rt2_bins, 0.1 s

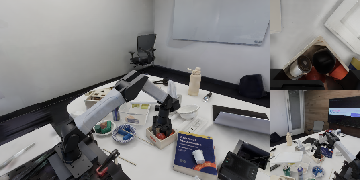R 447 -113 32, 6 13 -99, 58 -81 -7, 59. Camera -105 -469 663, 63 63 -44, 69 -72 -4

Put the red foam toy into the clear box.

0 128 128 128 128 128 128 101
